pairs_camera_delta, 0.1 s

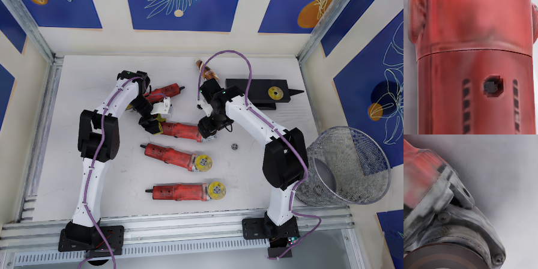R 44 -23 937, -13 33 93, 83 -48 28, 68. L -159 -31 974, 50 61 62, -12 76 -64, 50. Camera 925, 9 -39 -91

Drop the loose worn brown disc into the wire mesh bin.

R: position x=-4 y=+6 z=-2 rotation rx=-1.6 ry=+1.2 rz=+1.6 grip=+1 | L: position x=+0 y=+0 z=+0 rotation rx=+0.0 ry=-0.1 rz=+0.1 grip=-41
